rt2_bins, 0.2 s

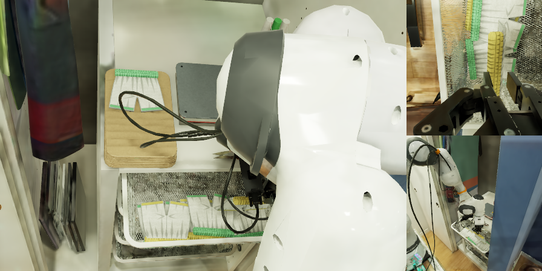R 437 -176 4, 0 1 -100, 100 4 0, 25. Camera -10 184 885, 55 -22 -81, -9 -98 20

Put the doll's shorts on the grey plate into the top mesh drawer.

0 128 128 129 128 128 130 159
